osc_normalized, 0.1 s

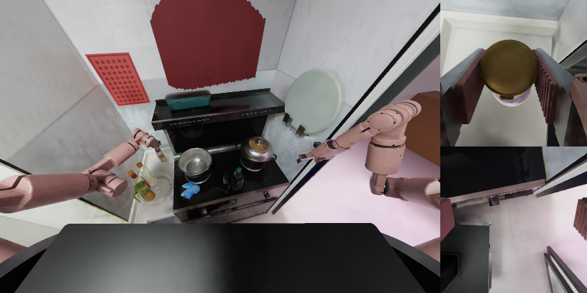R 436 -438 397, 30 0 -95, 4 -100 1, 81. L 723 499 222, 53 20 -82, 34 -94 -1, 33. Base. Camera 59 -1 904, 69 0 -72, 0 -100 0

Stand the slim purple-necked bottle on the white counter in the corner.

[0.000, 0.000, 0.000, 0.000, 0.000, 0.000, -1.00, -0.002, 0.007, -0.002, -0.001, 0.004, 0.003, 1.00, 0.000, 0.000, 0.000]
